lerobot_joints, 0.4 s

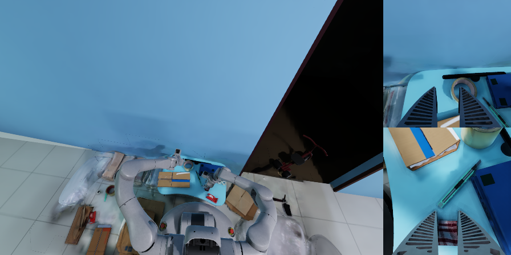R joints 14 -39 -90 -92 53 -56 16, 507 -62 20, 13 27 -95, 91 -42 1, 41. L joints -61 41 141 -102 -132 8 30, 655 169 182, 56 -11 -82, -19 -98 0, 47. Camera -50 47 1408, 66 3 -75, 6 -100 2
{"right_j1.pos": 14.3, "right_j2.pos": -38.5, "right_j3.pos": -90.1, "right_j4.pos": -91.9, "right_j5.pos": 52.6, "right_j6.pos": -56.1, "right_j7.pos": 15.7, "right_grip.pos": 34, "left_j1.pos": -60.8, "left_j2.pos": 41.2, "left_j3.pos": 141.3, "left_j4.pos": -102.1, "left_j5.pos": -131.8, "left_j6.pos": 7.5, "left_j7.pos": 30.0, "left_grip.pos": 39}

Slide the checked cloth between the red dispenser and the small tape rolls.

{"right_j1.pos": 14.3, "right_j2.pos": -47.0, "right_j3.pos": -91.9, "right_j4.pos": -97.8, "right_j5.pos": 50.9, "right_j6.pos": -53.4, "right_j7.pos": 17.8, "right_grip.pos": 35, "left_j1.pos": -60.8, "left_j2.pos": 41.2, "left_j3.pos": 141.3, "left_j4.pos": -102.1, "left_j5.pos": -131.8, "left_j6.pos": 7.5, "left_j7.pos": 30.0, "left_grip.pos": 40}
